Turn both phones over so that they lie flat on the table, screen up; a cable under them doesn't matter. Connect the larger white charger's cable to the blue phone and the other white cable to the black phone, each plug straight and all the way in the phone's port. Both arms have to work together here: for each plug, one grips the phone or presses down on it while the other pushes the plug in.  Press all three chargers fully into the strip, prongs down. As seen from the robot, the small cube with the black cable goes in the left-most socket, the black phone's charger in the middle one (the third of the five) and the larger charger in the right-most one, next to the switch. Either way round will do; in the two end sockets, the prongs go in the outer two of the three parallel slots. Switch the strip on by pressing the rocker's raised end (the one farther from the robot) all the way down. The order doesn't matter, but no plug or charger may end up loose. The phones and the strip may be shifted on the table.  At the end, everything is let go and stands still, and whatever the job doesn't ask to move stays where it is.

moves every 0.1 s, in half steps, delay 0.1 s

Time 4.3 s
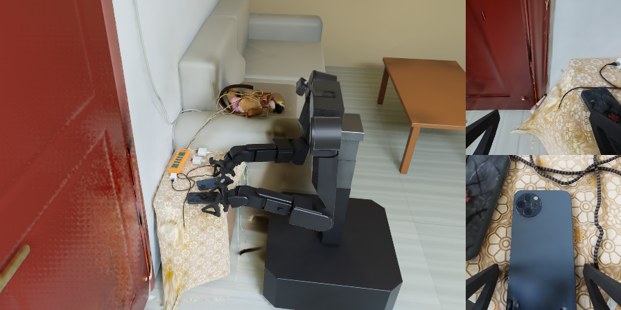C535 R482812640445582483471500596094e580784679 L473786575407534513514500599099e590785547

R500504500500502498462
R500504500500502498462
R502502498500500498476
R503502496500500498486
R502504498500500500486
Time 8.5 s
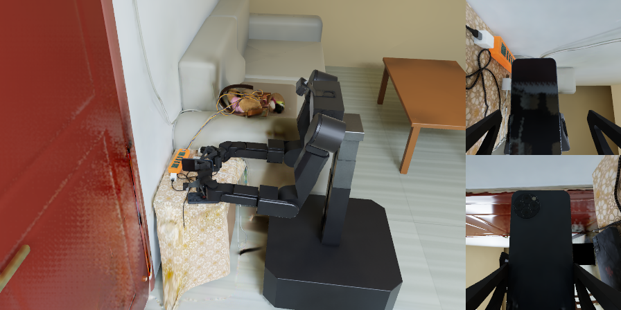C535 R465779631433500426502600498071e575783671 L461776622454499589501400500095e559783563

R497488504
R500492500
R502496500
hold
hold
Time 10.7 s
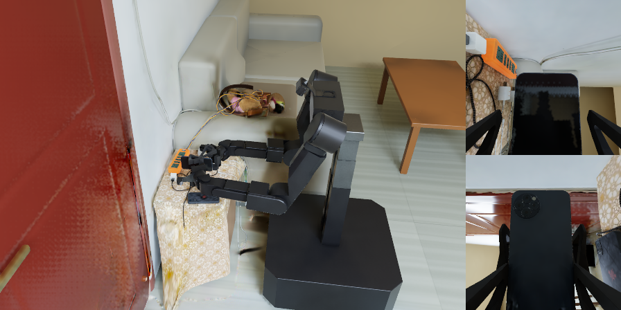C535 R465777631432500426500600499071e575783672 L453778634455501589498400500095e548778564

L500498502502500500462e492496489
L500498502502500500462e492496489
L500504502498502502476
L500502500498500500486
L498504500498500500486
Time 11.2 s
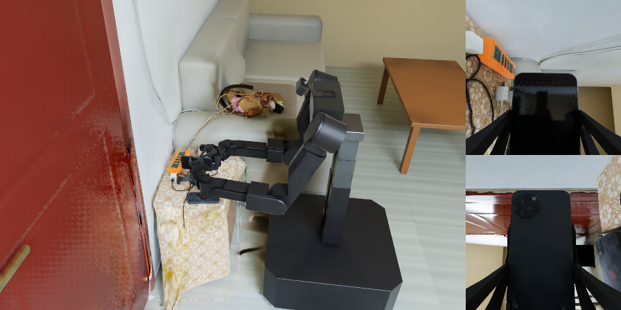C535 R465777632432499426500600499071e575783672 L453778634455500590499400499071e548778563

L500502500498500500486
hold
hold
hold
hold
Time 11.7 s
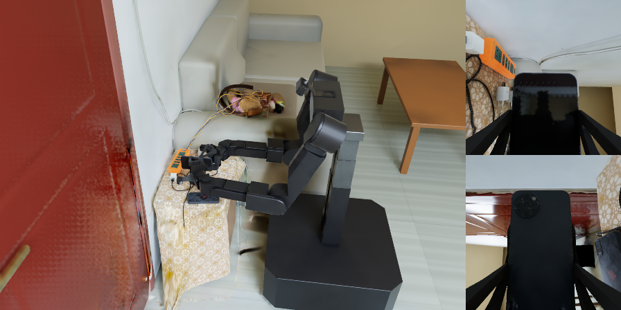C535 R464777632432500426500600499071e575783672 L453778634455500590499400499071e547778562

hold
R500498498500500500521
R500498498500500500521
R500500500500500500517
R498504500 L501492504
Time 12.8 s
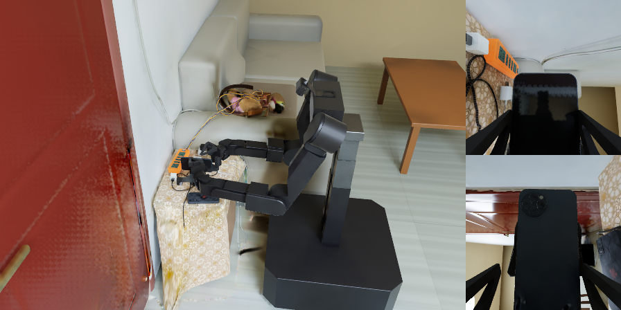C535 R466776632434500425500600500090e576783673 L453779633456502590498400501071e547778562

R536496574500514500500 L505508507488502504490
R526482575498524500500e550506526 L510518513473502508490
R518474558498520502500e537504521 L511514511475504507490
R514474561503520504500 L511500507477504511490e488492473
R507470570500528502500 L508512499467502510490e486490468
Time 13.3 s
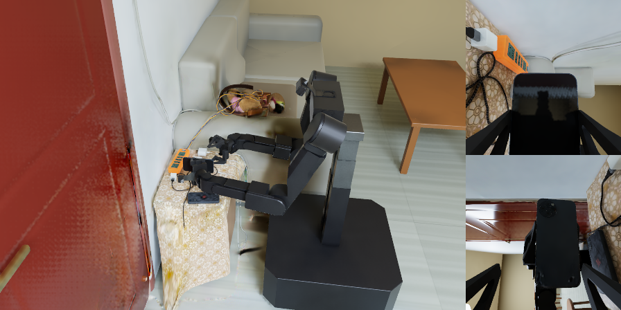C535 R473774646426500433500600500090e586785679 L455782637456512589500401513071e546777561

R508474559498524502500 L508512497471504510490
R510474557500524502500 L504498503475504511490
R507472568500530500500 L507502507468506514490
R510474557498524502500 L504494503476506513490
R510472557498524502500e519502504 L498492500476504513490
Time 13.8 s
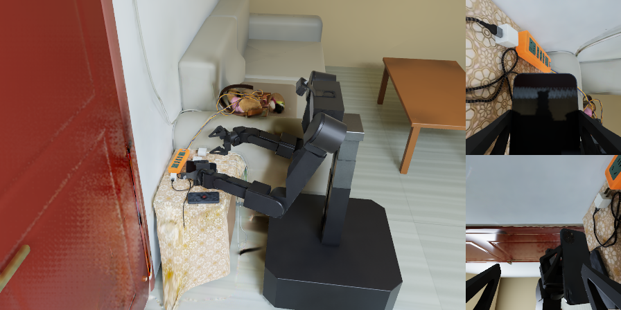C535 R473768661413500451500600500090e590786678 L458789638458532585505407537071e544776558

R509474565498528500500e518502502 L498500502468502514490
R513474553500520502500 L501494504475504511490
R508486533500512502500 L503494506473504512490
R506496511 L502502502466504515490
R505502509 L505504507462508517490
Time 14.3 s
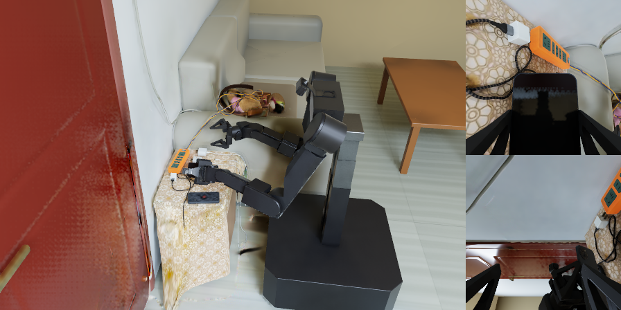C535 R474764670407499463499600500090e592786678 L460793640457549576511420559071e541774557

R505502509 L505506507460506515490
R505502509e510498513 L505504509462506515490
R505502509e508498515 L506502511462508515490
R504502503 L508506513462508515490
L506504515464506515490e475484524
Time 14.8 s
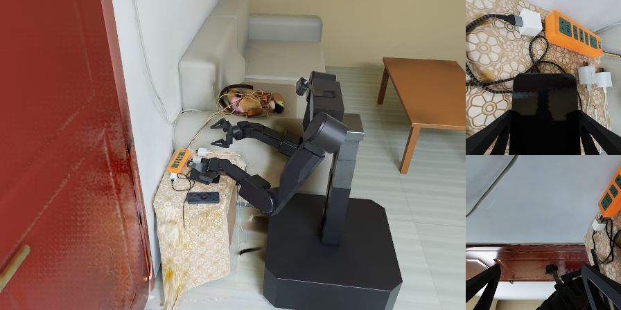C535 R474764672406500466500600500090e593786679 L462799641455569556520446582071e536771559

R499498496 L508510515461506513490e478484529
R499500496 L512510527463506511490
L512512533463508511490
L509516525463506511490
L506520517461506511490
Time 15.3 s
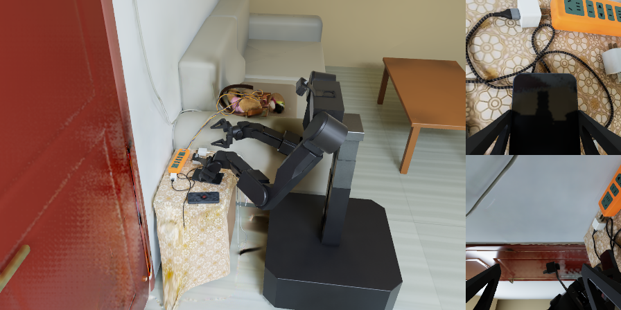C535 R475764671406499465500600500090e593786679 L465804643449580533527479594071e530767565

L509522519459506511490
L502522516475504507490
L498526514492502503490
L494522499
Re502498512 L497520494
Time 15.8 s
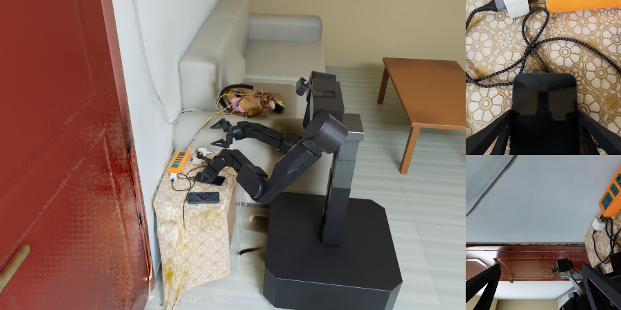C535 R475764671406499465500600500090e593786680 L466810646446582518531500595071e527764572

Re502498512 L502512500
L504510501
L504508501500500498517
L506508501500500498517
L504508501500498498514
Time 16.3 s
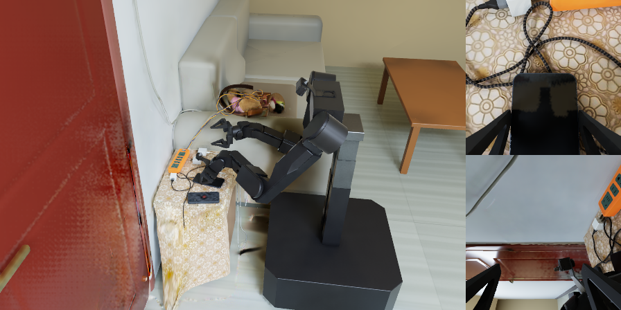C535 R475764671406499465500600500090e594785681 L466810646445582518531500595079e527764572

L504508499
L504506501
L504504499
L504504497
L503476490500498500500
L504448481500496500500
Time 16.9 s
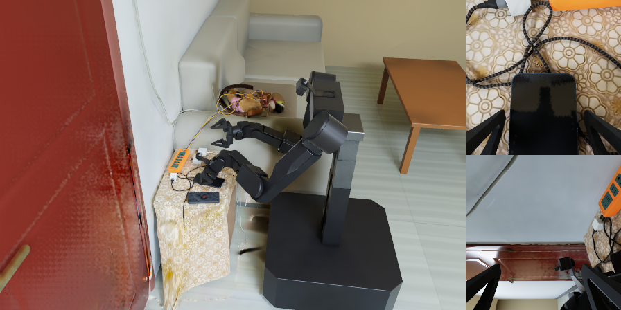C535 R475764671406500465500600500090e594785681 L466811646446583517530500596087e527764572

L496442488
L492460459501492508500
L490472425497480506500
L493480420499480504500
L500484423501482504507
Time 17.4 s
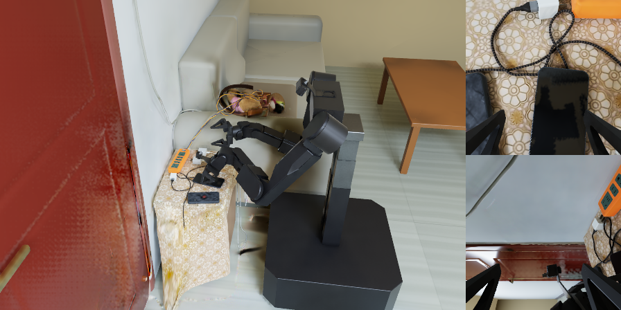C535 R475764671406500465500600500090e594785681 L467803638445583511519500598087e527764568

L508490424500480502507
L508492426500482502500
L501494447500490502500
L502492457500492502500
L504492457500490502500
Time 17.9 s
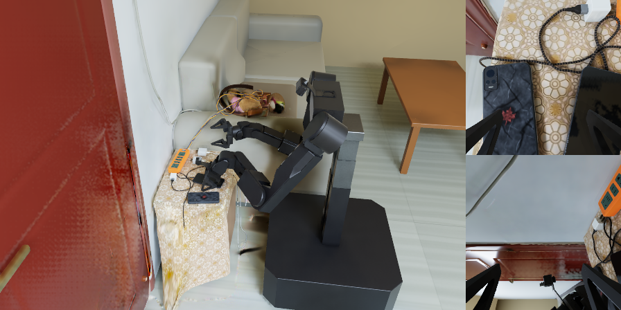C535 R475764671406500465500600500090e594785681 L468802624444583503505500600093e528765560

L504494453498490502500
L502496455498492502500
L501496466500494502500
L502496469500494502500
L502496469498494502500
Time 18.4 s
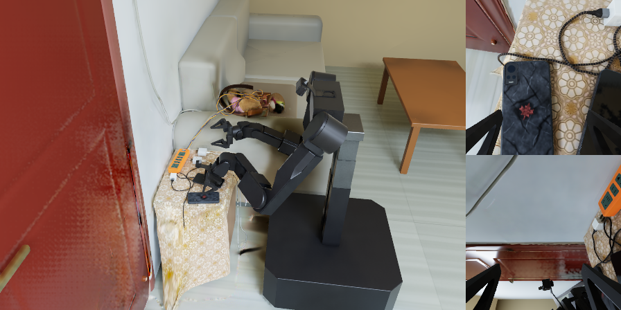C535 R475764671406500465500600500090e594785681 L468801618444583499498500600093e529766557

L502496469
L502496469498496502500
L502496471500496500500
L503498479
L502498482
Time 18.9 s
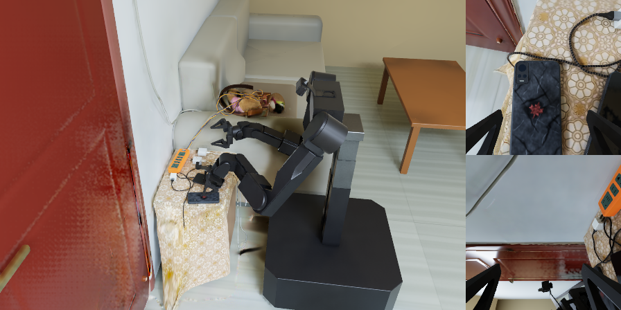C535 R475764671406500465500600500090e594785681 L469800615444583497495500600093e529765555

L502500484
L502500484
L502500484
L502498484
L500500488
hold
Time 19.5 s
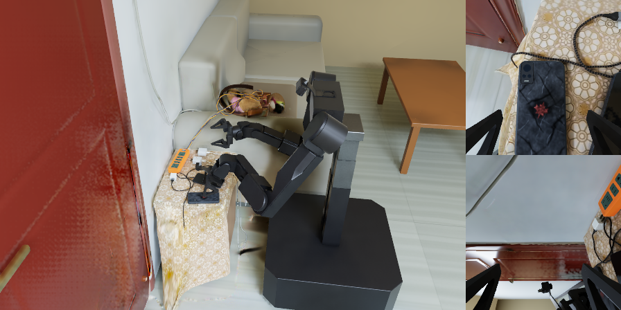C535 R475764671406500465500600500090e594785681 L469800613443582496494500600093e530766553

hold
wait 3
L485524496
L469550492
L476554487
L485554494497496494500
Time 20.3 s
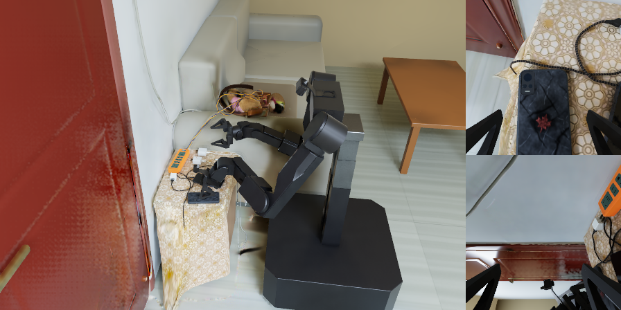C535 R475764671406500465500600500090e594785681 L465804611441581497495499600093e531767553

L482544515
L488536514
L495526509
L499516510
L502514512
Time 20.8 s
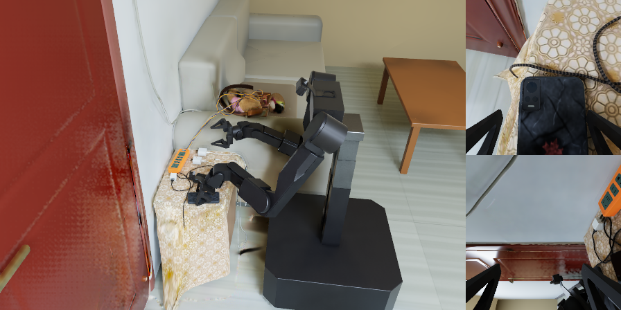C535 R475764671406500465500600500090e594785681 L461810610442581496494500600093e532768554

L504512514
L504510514
L504510516499500496468
L504510516499500496468
L501506510500500498480
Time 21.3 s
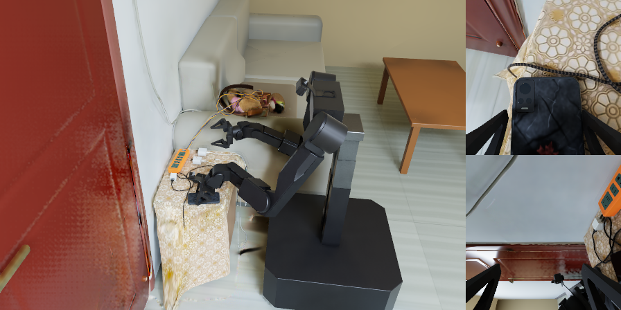C535 R475764671406500465500600500090e594785681 L461811610442581496494500600077e533768555

L501504504500500498487
L501504504500502498487
L501504504500502498487
L499484506504500499490
L499464506508500499490
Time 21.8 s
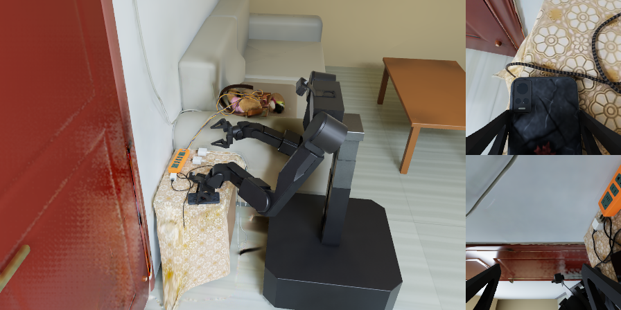C535 R475764671406500465500600500090e594785681 L461811611442582497494500600075e533768555

L496454517522504499490
L487448522537506503490
L480444513539502507490
L484452504539500505490
L487456506539500505490
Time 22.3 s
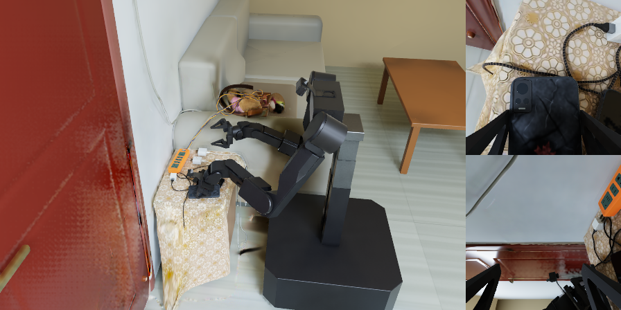C535 R475764671406500465500600500090e594785681 L461806617447582519497476597075e535770554

L484452504539500505490
L485450506539502505490
L483448508539502507490
R500506484500492500500 L485450508539500505490e527516503
R500514468500484500500 L485452510539500505490e527516508
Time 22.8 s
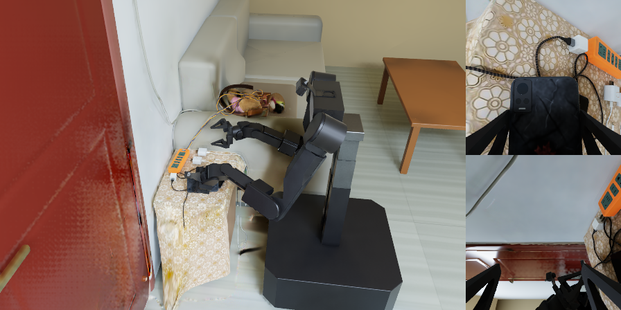C535 R475764671406499465499600500090e593785681 L459799621448572547499445583075e541773552

R498522458500480500500 L489450522541502505490
R497526462500480498500 L492452527539502503490
R495524464500482498500 L489458522538502501490
R494522467502482498500 L488462516538502501490
R495522464502480498500 L488470514538500501490
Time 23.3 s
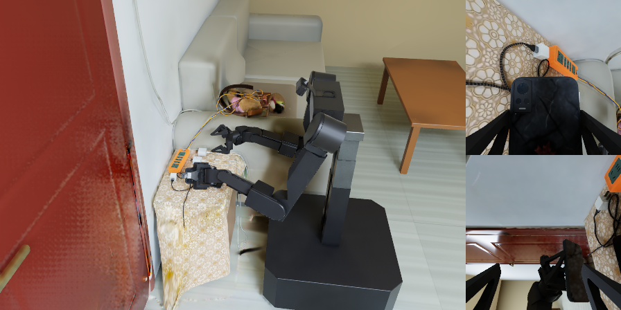C535 R475769660413499450500600499090e593785682 L457789626450550571501419559075e546776554

R493518465502480500500 L490470515538500499490
R489512465500482502505 L490470519538502499490
R489514465500482500505 L490468519538502499490
R491510481500488498500 L491482509522500499490
R492506485500490500500 L491482509518500500490
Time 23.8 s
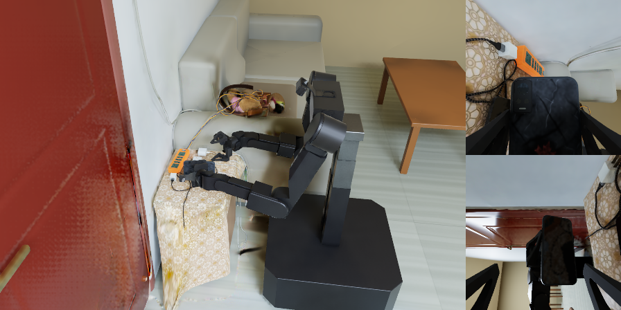C535 R476774650422500437501600499095e590785683 L455783631452525584501404529075e549778559

R492504483500488502500 L491474511522502501490
R491508481500488500500 L492470513525502503490
R491504493502494500500 L493480509514500502490
R493502495502496502500 L493482507510500501490
R493500493502494502500 L493476507512500502490e490496497
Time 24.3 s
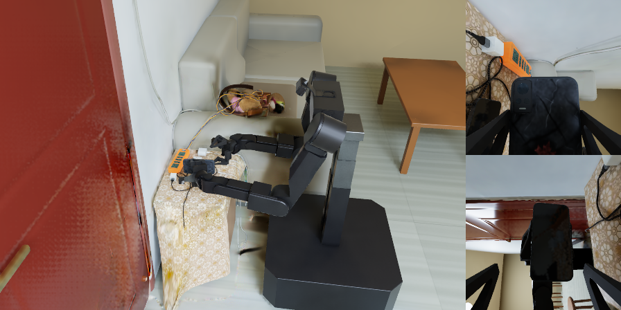C535 R476776646427500431501600499095e588784684 L455781632453513588499401514075e549779562

R493504491502492500500 L491472509515500504490e488494498
R491502491500492502500 L493476509511502505490
R491500493500494502500 L488476504512502502490
R491502493500494500500 L489472506511502505490
R494498497 L486470504507500505490
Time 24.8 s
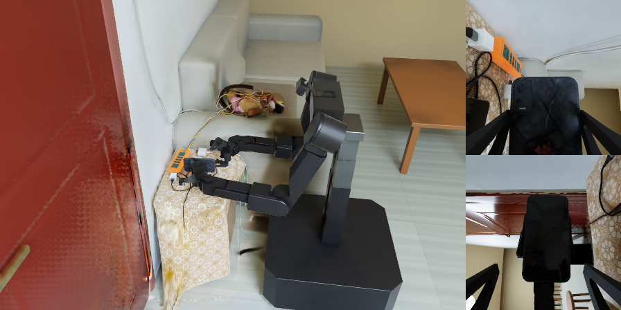C535 R476777642431500427501600499095e586784684 L455781634454504589498400503075e549779562

R492494501 L487466506505500505490
R493494505 L486466504503500508490
R493492505 L486466504503500508490
R493494505 L486468504503500506490
R495494505 L486466504503500506490
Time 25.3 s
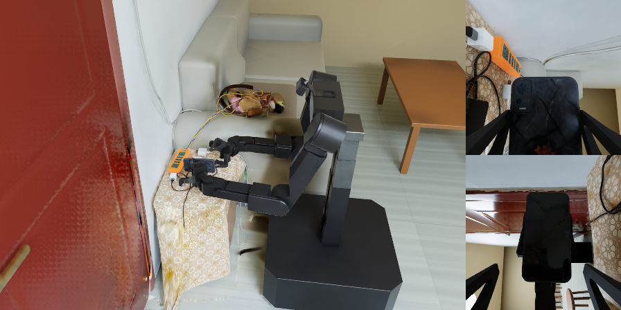C535 R475777642432499426500600499095e585784684 L455781634454502589498400501075e549779562

R499500504 L488472504501500506490
R498500502 L494484503
R498500500 L500492500
L500494500
L500494500
L500494500
L500494500
L500496500
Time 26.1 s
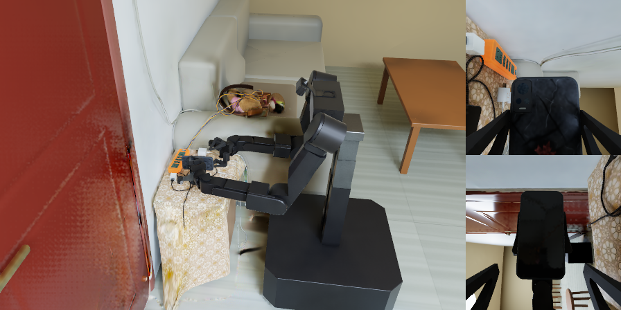C535 R475777642432499426500600499095e584784684 L453778634454501589499400501075e548778563

hold
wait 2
R487498481
R477496467502500500500
R472492459
R481492462
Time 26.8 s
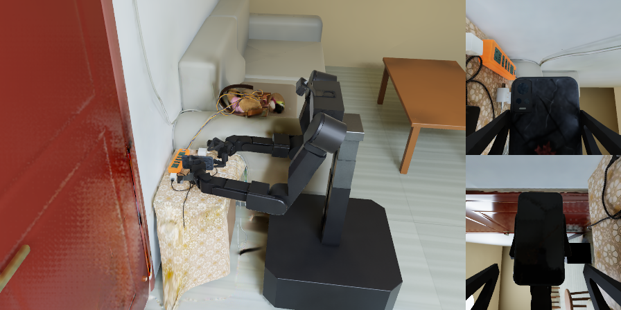C535 R472777640433500426500600501095e582783684 L453777634454501589500400501075e548778563

R485500466
R486504474
R485500476
R487496476
R487498478
